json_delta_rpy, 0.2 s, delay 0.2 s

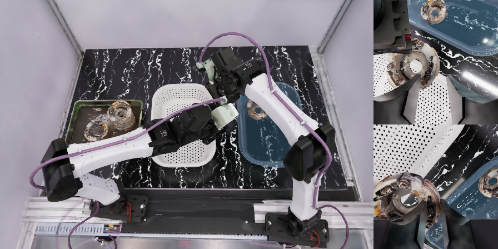R 340 -20 199, 30 32 -90, 74 -67 1, 20. L 248 -9 224, 63 -60 -50, -76 -60 -24, 40. Camera -161 -2 973, 47 10 -88, 13 -99 -4

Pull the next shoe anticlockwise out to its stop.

{"right": {"position": {"x": 3.2, "y": -3.3, "z": 0.3}, "rotation": {"roll": 0.6, "pitch": 0.4, "yaw": -2.5}, "grip": 0.00}, "left": {"position": {"x": 11.1, "y": 9.8, "z": 0.2}, "rotation": {"roll": -2.9, "pitch": 4.1, "yaw": 6.5}, "grip": 0.48}}
